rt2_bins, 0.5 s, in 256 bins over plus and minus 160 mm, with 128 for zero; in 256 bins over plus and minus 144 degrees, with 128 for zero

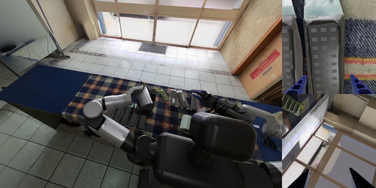R 422 -38 227, 57 75 -34, -11 48 87, 55. L 264 263 44, 12 0 -99, 1 -100 0, 60. Camera -103 195 800, 60 15 -79, 24 -97 0

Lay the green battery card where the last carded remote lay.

0 128 128 128 128 128 128 117 208 74 165 129 123 143 105
